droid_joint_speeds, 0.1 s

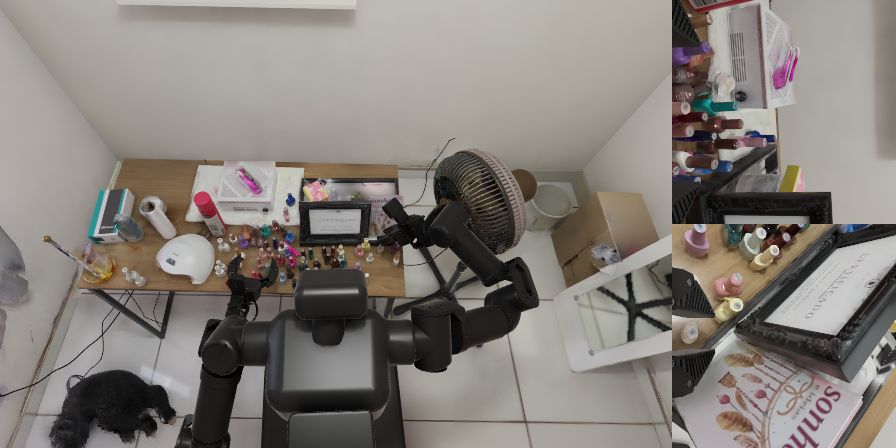R joints -33 -61 25 -124 -82 77 -8, 436 -199 129, 35 36 -87, 71 -70 -1, 29. L joints 47 14 10 -142 13 16 -3, 375 244 125, 95 -12 -29, -14 -99 -3, 108. Camera -197 -9 1361, 49 -1 -87, -3 -100 0

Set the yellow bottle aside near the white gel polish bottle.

[-0.50, 0.24, 0.71, 0.03, 0.99, -0.10, 0.99, 0.74, 0.00, 0.00, 0.00, 0.00, 0.00, 0.00, 0.00, 0.00]
